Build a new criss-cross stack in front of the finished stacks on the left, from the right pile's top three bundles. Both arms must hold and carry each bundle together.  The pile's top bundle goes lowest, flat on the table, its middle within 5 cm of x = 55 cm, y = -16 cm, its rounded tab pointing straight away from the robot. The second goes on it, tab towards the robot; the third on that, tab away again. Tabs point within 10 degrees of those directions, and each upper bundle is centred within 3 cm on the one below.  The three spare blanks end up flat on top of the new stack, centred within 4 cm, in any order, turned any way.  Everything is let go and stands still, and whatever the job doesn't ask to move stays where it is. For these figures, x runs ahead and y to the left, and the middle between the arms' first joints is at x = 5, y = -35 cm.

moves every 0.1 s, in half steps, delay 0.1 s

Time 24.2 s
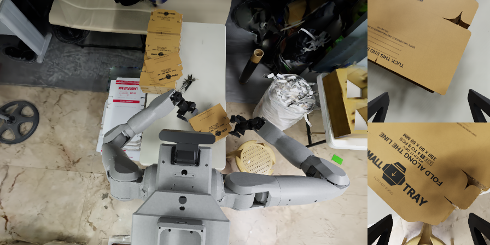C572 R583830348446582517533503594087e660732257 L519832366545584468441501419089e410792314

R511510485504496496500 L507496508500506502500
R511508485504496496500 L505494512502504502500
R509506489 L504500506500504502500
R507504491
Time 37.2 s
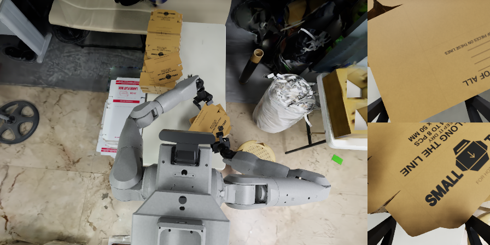C572 R561844329484578560597499526083e654752249 L544845389532584456418501442086e448775342

R500504506 L506498498
R501496516502500500500 L503502490500500500500
R502494522 L505502484498502500500
R500488530506500500500 L512502475496502498500
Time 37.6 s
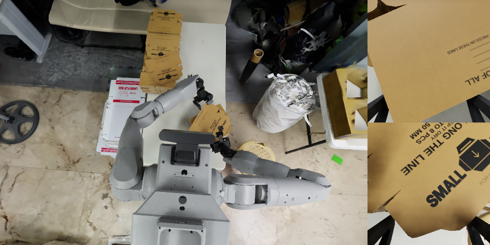C572 R561844329484579559596500527083e654752250 L544845389531584456418500442086e449775342

R501482538510500499500 L522500468494504496500
R500476546512500499500 L529498458492504495500e504502498
R500470554516500501500 L536498449489506493500e506502498
R499462562520500500500 L542496441487506491500
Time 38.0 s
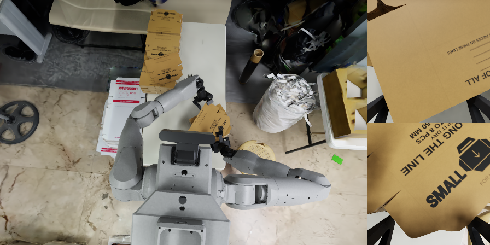C572 R561844329484580558596500527083e654752250 L544845389531584456418500442086e449775342

R496454573524500502500 L547496432485508491500
R496448579526502504500 L550494426485508491500
R494444583528502504500e494512504 L554494420483508489500
R493440587531502506494e494514504 L556488421483508489493
R489436587533502505494 L558482423483508487493
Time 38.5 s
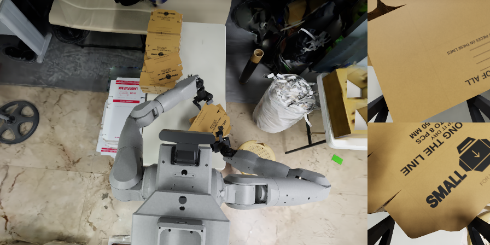C572 R561844329484580558596500527083e654752249 L544845389531584456418500442083e448774343

R487424587533502505494 L565470427485508485500
R485410589535502507504 L569456428485508483500e510498501
R489406587533502507500 L567450427485508485500e508494505
R486394601539500509500e503496512 L565454429483508487500
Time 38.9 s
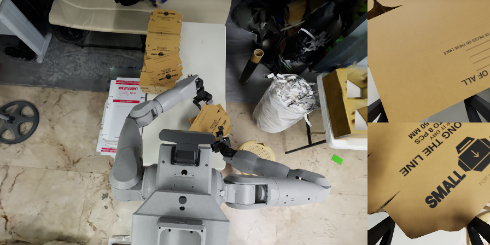C572 R562844328486581558597499526080e654752249 L545843388532583455418500443080e447774343

R485400593535500507500 L561452435485508487500
R476408580531498510500 L561456431485510487500
R473414570529498510500 L560462421483512487500
R476422572529498510500 L560468421483510487500
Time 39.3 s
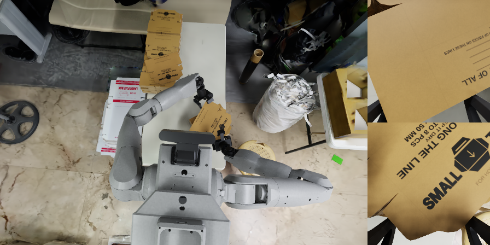C572 R563840331487579560597497526079e655750248 L544840389532584456419501442080e446772345

R476426572529498510500 L560470423483510487500
R476426574529498510500 L560472425483510487500
R476426574529498510500 L562472425483510487500
R476428574529498510500 L562472423483510487500
R476428574529498510500 L562472423483510487500
R476428574529498510500 L562472425483512487500
R476428574529498510500 L562472425483512485500
R476426574529498510500 L558472421483510487500
R474426574529496510500 L556472419481508487500
R470426575529492510500 L548472420481504487500
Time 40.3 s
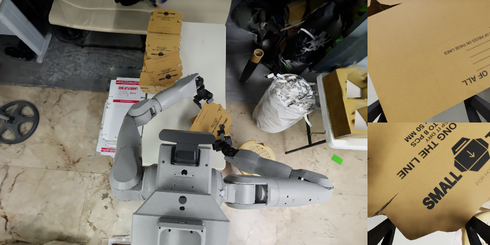C572 R563839331486579560597497526079e655749248 L544839389532584456419500441080e444772344

R468426579529490510500 L540472419481502485500
R464426581527484510500 L530472417481498485500
R458426583527482510500 L524472418481496485500e461512487
R454426584527478510500 L516472417481492485500e449514484
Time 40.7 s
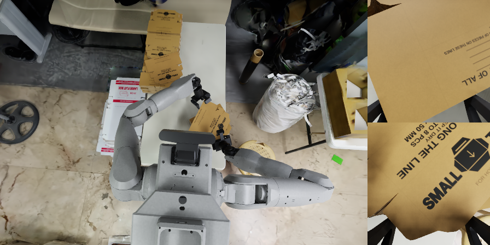C572 R562839332482579558594497533079e655749249 L538839389535584459424500435080e436773343

R446426584527476512500 L509468415481490485500
R439424587525472514500 L501466412479486486500
R432424585523468514500 L495468410479484484500
R422422584523466516500 L493468406479482484500
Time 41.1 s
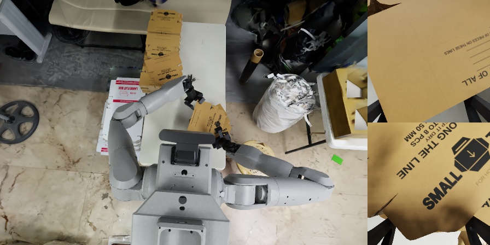C572 R559839336473580553587497549079e655749252 L526839388541584466436500423080e421773339

R416422583523466516500 L493466406481480483500
R422422574523476518500 L517466410481492481500
R415424571522474520500 L519464410481492481500
R407426569520468521500 L515462409482488481500
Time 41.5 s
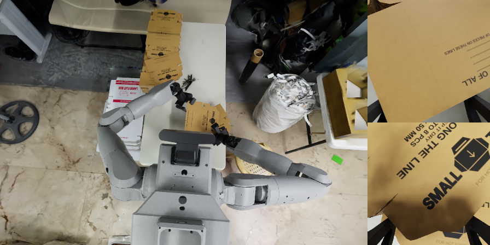C572 R555838341465581547577497563079e654751256 L513840386547584473451499413079e405774331

R413426565520474521500 L529460409482494479500e467522458
R398424560520472523500 L523462408480494479500e464520455
R392428559518464523500 L519462406482488479500
R402428552516470523500 L535460409484496479500
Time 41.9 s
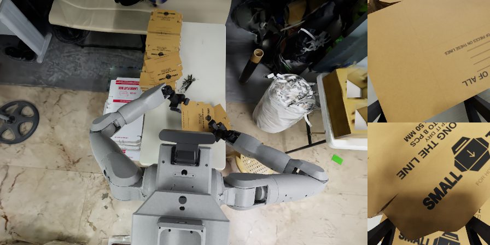C572 R552838347459582540565495576079e652754261 L502840384551584483468500405079e395775323

R389424547516468525500e473540544 L529458409484496477500
R383430547516462523500e468544553 L527452412486492477500
R373434546512454523500 L517452408486486475500
R358434537508452525500 L509456405484486475500
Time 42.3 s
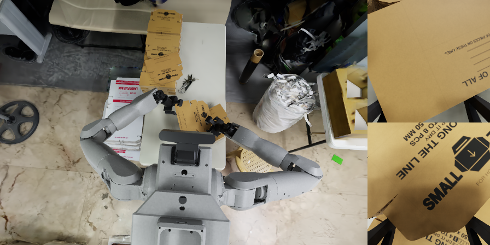C572 R546837354454583532549494587079e649758269 L490839381553584493486500401080e383774312

R358436533508450523500 L515452411488484475500
R360438529506450524500 L519448414490484475500
R355440523504448524500 L522448418492486473500
R353442517502448524500 L524448424494486472500e463498431
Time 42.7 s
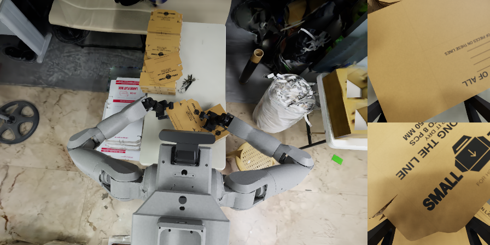C572 R537837361450585518527495596079e643762281 L477840374554584505510499401080e371771299

R370440504504462526500 L549448436496498472500e485508457
R370442500502462524500 L551446440498496472500
R365450496498454522500 L546442440498488470500
R352452501498448520500 L532442441500482470500
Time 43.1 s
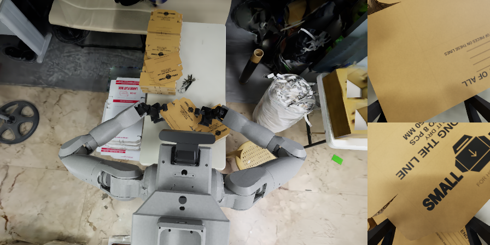C572 R531838367450586508510496599079e637764292 L469839370553583514527500404080e365768289

R361444491500462524500e441526563 L544448452500494474500
R365446486498462524500e439524561 L547444462502494474500
R365456488494456523500 L547438464504486472500
R355464489493450519500 L535438461506478471500
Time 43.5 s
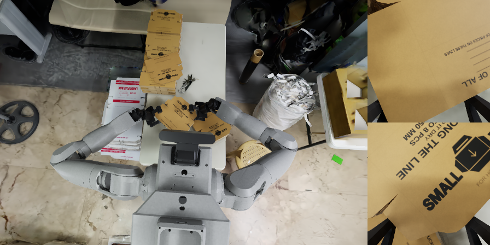C572 R522837374450586499492497600079e629766304 L461839366550583524543500410080e359763280

R364456478496462520500 L544444473504490474500
R364454476496462520500 L543440483508490473500
R364462478491456519500 L539434487512482473500
R352472483491450515500 L529442484512474473500
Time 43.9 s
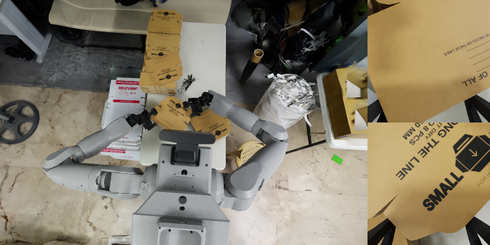C572 R513837381452587490474497597079e618766316 L454839361545584532558500419080e355758273

R340472484493452517500 L517448493512472477500
R367468468493466519500 L534446503512486477500e496498476
R375480464491468517500 L541454507514488477500e502508478
R375496466489464515500 L539464509516484477500
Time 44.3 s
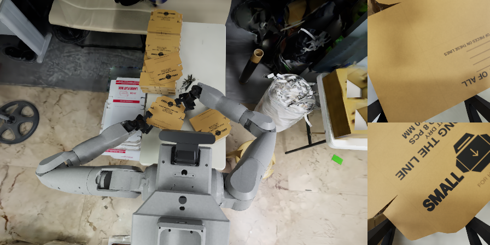C572 R501837387455588483458496591079e604766327 L446840358537584540571501430080e352754267

R383492461489468515500e414522531 L545462511514488477500
R378498459491472515500e414526523 L539470517514488479500
R379512463491472519500 L538476527516486479500
R387508461491476517500 L542472527518490479500
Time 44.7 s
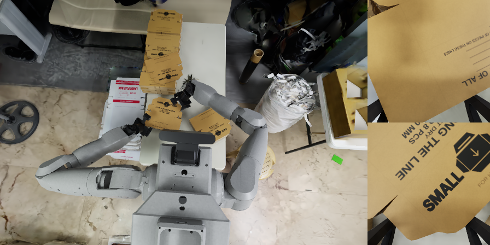C572 R494843391459588477446497584079e593768331 L444845355532583545580502440080e353756264

R386516457491478515500 L542482527516490479500
R389522461491478517500 L543486533516490479500
R394510458491480517500 L547476536518492479500
R396512452491484517500 L545478537517494481500
